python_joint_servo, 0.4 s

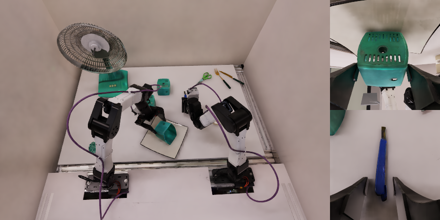R joints 28 116 45 47 22 9, 439 -132 25, 92 8 -39, 9 -100 1, 39. L joints -27 115 84 -62 26 -80, 265 51 83, -25 -35 -90, 80 -60 1, 78. Camera -210 42 964, 55 -3 -84, -5 -100 0
right.servo_j([0.496, 2.028, 0.777, 0.813, 0.387, 0.155])
right.gripper.move(0.039)
left.servo_j([-0.479, 2.013, 1.466, -1.089, 0.454, -1.401])
left.gripper.move(0.078)

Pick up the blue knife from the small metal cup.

right.servo_j([0.483, 2.031, 0.821, 0.826, 0.383, 0.127])
right.gripper.move(0.040)
left.gripper.move(0.055)
